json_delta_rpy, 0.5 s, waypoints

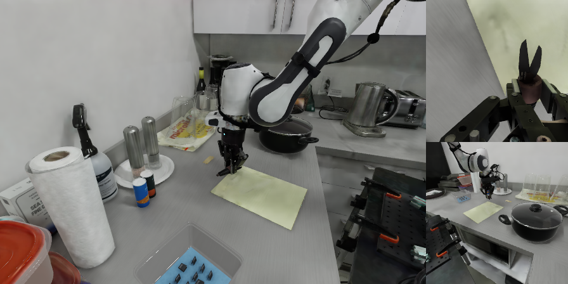R 582 151 78, 2 -1 -100, -96 28 -3, 28. Camera 259 645 495, 56 -69 -47, -77 -63 1

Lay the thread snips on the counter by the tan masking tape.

{"arm": {"position": {"x": 130.3, "y": -76.4, "z": -1.1}, "rotation": {"roll": 0.8, "pitch": 1.1, "yaw": 24.8}, "grip": 0.00}}
